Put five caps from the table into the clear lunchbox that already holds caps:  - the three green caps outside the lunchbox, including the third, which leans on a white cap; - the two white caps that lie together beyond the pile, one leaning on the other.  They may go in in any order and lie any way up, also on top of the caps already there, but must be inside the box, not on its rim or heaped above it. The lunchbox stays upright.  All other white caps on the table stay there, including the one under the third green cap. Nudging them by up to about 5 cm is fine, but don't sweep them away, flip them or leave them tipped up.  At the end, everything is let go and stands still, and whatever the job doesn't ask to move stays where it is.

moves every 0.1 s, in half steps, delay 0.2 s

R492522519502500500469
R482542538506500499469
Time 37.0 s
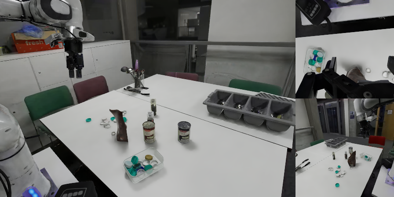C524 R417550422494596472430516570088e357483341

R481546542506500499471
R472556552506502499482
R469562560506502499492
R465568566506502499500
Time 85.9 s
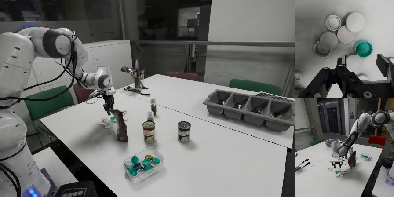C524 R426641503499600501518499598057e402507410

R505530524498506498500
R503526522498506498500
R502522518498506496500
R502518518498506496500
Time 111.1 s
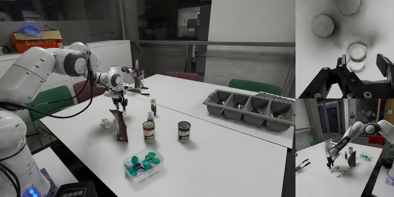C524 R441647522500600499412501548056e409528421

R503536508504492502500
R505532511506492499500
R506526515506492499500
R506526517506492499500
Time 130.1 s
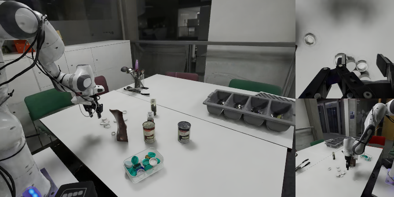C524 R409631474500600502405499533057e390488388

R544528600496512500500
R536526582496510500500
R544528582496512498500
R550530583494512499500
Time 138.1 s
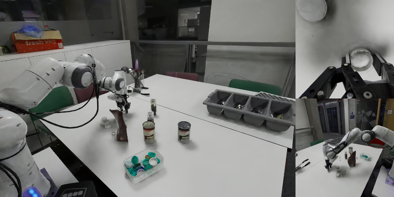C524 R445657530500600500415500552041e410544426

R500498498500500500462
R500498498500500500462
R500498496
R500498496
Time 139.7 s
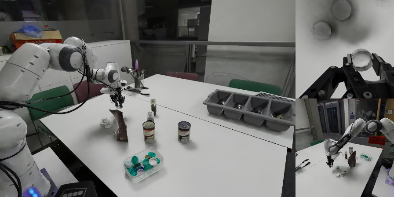C524 R437639520502600499416502554039e405521419

R425478426503510506490
R435478443503508506490
R435476441503508506490
R433474439505510506490
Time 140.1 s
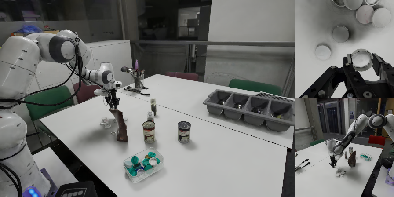C524 R429638510502600498417503556039e402511413

R428474432505510506490
R439476445504508504490
R443474440502508504490
R446472434502508504490
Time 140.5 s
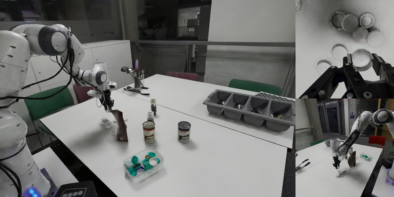C524 R422636500501600498419502558039e398503407

R443472426502510504490
R451476443504508504490
R460474436504508504490
R468474431504508504490
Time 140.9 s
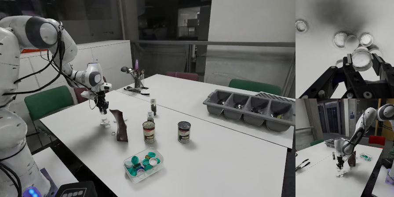C524 R416633490501600498420503560039e395497400

R471474421504510504490
R479476438504508504490
R488476435504508504490
R498476432504508504490
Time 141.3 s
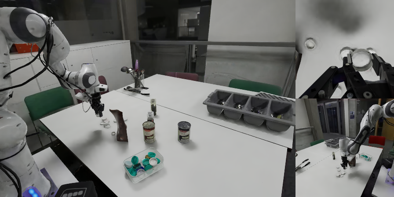C524 R412632480501600498422502562039e391491394

R505476423504508504490
R505478441504504504490
R513478440506502503490
R521478439506502503490
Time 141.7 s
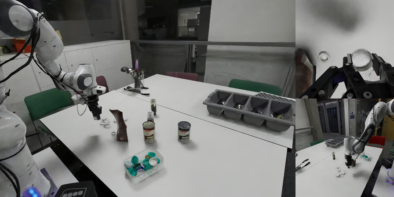C524 R413630466501600497425503566039e387487385

R530480432506502503490
R526482449
R534482450504502502490
R540482449504502502490
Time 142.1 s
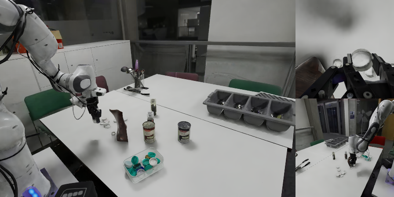C524 R416628455500600498427502568039e385484377

R550484442504504502490
R541484457506502501490
R546484459506502501490
R549484456506502501490
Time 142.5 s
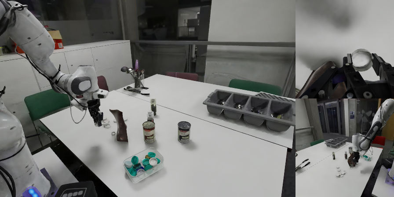C524 R422627445500600497429502570039e383482372

R557486449
R548486462
R552486462506502501490
R556486461
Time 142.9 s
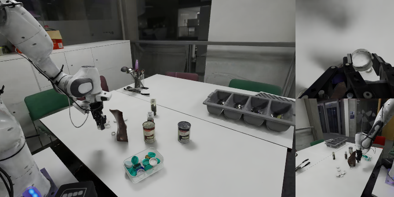C524 R429627435500600498431502572039e382481367

R563486452504504502490
R554486466
R558486463
R562484461504500500490
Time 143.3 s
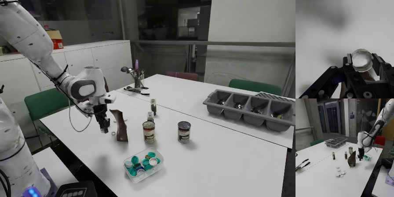C524 R436626428500600498432501574039e381481364

R569484452504502500490
R556484463
R560484461502500500490
R566482460502500500490
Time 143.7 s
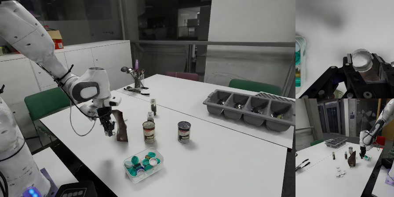C524 R444625419499600499435500576039e382480362

R573482455500500500490
R585480450500502500490
R591476451
R586478458498500500490
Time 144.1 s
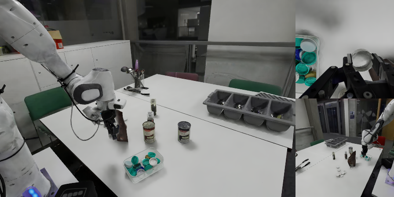C524 R452624411499600500437499578039e383480360

R590478461496502500490
R596478463496502502490
R587484470
R595488469496502504490
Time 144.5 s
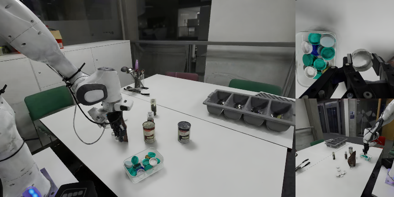C524 R460622404501600502440499580039e384480359

R599494468496502504490
R584496478
R586510478496502504490
R588524480496504504490
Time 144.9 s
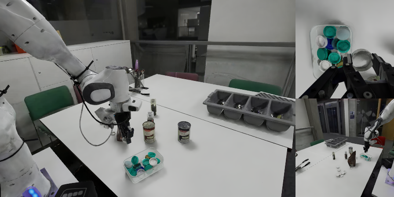C524 R472619397501600501443500582039e388481359

R585544482498504504490
R579560485498506504490
R568574494500506504490
R559582501500506502490
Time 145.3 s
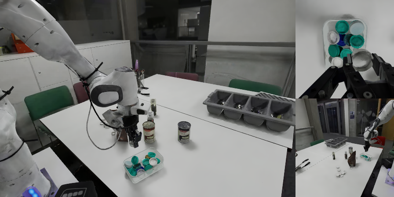C524 R480622392501600500446501584039e394482362

R549580508500506500490
R542576513500506500490
R538554516
R535548520
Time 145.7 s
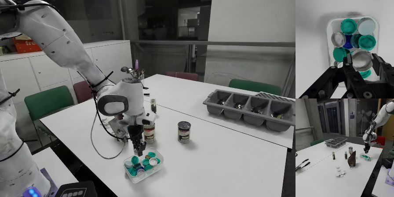C524 R484632389499600499450501587039e404486368

R533542522
R531536523504500500490
R531536521
R530534519
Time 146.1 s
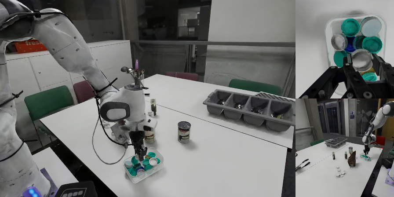C524 R484639389499600498452501588039e409489371

R530532517
R530528519
R530528519
R530528519
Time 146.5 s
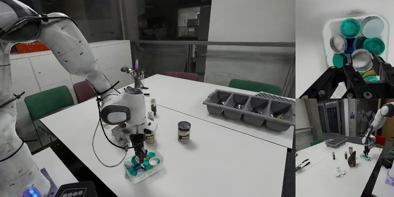C524 R485642389499600498453501588039e411490373

R528528519
R528524519
R528520519
R528514519
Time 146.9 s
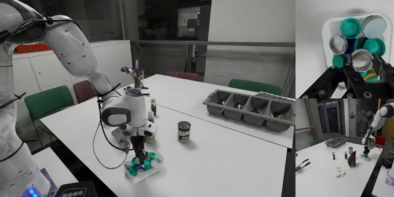C524 R485645389499600498453501588039e413492374

R528512519
R526510519
R526510519
R524510515
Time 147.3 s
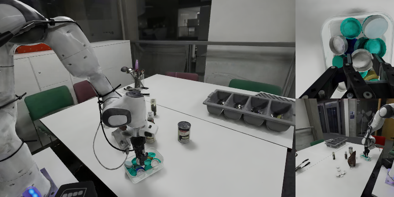C524 R485645389499600498453501588039e414492374

R517510510
R509508505
R502502502
hold
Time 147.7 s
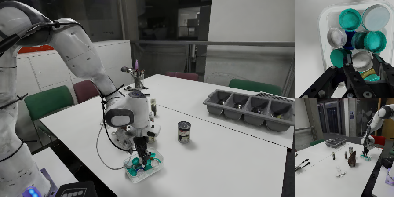C524 R488647391499600500452500588039e416494375

R498494500
R498494500
R496494498
R496494498
R496494498
R496494498
R496494498
R496496498
R496496498
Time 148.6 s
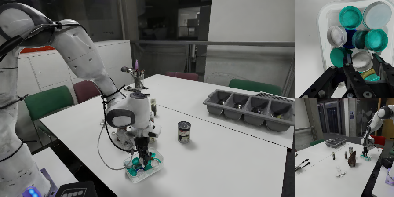C524 R489647392499600500452500588039e417494376

R494498499
R494500499
R496500498
hold
